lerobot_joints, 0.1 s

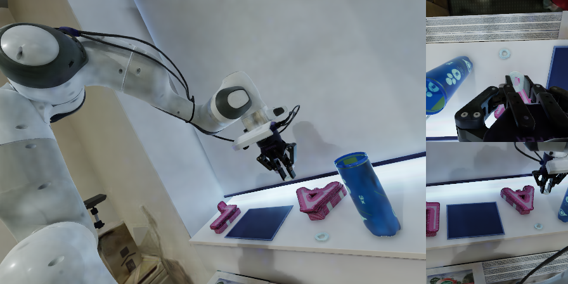R joints -9 5 0 -126 -2 133 -14, 541 -94 213, 1 -4 -100, -9 100 -4, 25. Camera 39 -464 421, 63 78 -2, 69 -57 -45
{"j1.pos": -9.4, "j2.pos": 5.3, "j3.pos": 0.2, "j4.pos": -125.7, "j5.pos": -2.5, "j6.pos": 132.6, "j7.pos": -14.1, "grip.pos": 28}

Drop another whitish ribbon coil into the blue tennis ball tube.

{"j1.pos": -12.0, "j2.pos": 7.2, "j3.pos": -1.9, "j4.pos": -118.8, "j5.pos": -1.8, "j6.pos": 127.5, "j7.pos": -19.3, "grip.pos": 0}
